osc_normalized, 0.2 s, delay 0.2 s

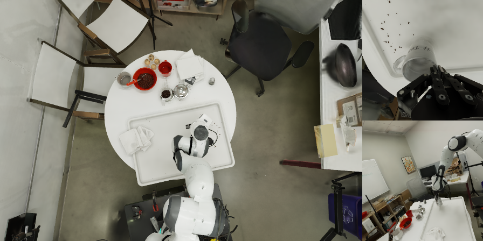R 570 -269 142, 24 -5 -97, 16 99 -1, 7. Camera 419 -137 1506, 14 -4 -99, -23 -97 0

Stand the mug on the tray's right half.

[0.001, 0.006, -0.132, 0.004, -0.001, -0.005, 1.00]
